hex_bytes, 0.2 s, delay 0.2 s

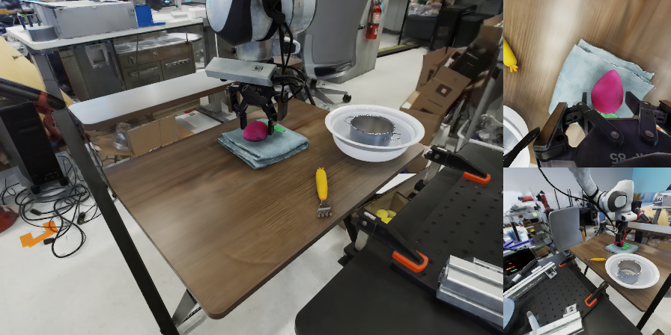R 6 331 628, 0 100 -1, -89 1 45, 68. Camera 381, -1 58 82, 100 2 0

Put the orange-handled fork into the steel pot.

8077FE78E80080080036E
